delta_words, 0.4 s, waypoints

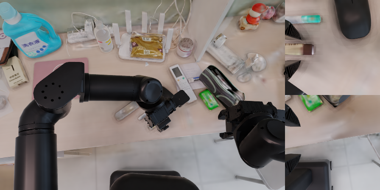R 302 737 118, 0 100 0, -6 0 -100, 53. L 54 832 147, -1 100 0, 59 0 -81, 40. Camera 849, -1 95 32, 100 1 0

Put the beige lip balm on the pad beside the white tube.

R right 0 tipaway 0 open 1 L down 2 away 1 tipaway 0 close 27
